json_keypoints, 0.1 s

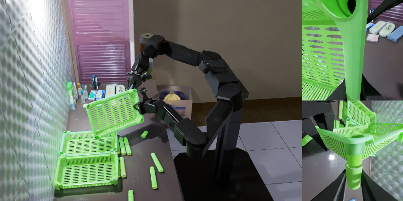R 635 6 255, 49 57 -66, 78 5 62, 24. L 609 66 182, 63 -66 -41, -76 -64 -13, 13. Base. Camera 721 1526 1223, -11 -82 -56, -99 13 0
{"right": {"points": [576.4, -62.7, 334.2, 618.0, 4.6, 241.3, 652.4, 6.7, 268.7]}, "left": {"points": [533.5, 145.8, 231.2, 596.2, 55.7, 179.8, 621.3, 76.7, 184.2]}, "base": [0.0, 0.0, 0.000]}

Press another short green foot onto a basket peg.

{"right": {"points": [575.2, -60.7, 335.1, 626.1, 7.2, 249.7, 641.8, 8.2, 262.2]}, "left": {"points": [533.9, 146.2, 233.8, 601.9, 60.1, 184.0, 617.1, 72.9, 186.7]}}
